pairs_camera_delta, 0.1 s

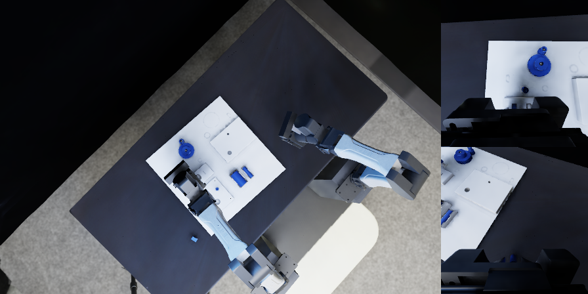R 271 -44 1403, -52 -13 84, 36 -93 8, 36. L -108 142 1392, -33 -28 90, 74 -67 5, 26. Camera 1428, 0 -8 -100

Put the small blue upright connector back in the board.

R: rotation rx=+0.1 ry=+0.0 rz=+0.0 | L: position x=+5 y=+5 z=-6 rotation rx=+4.5 ry=-4.4 rz=+0.4
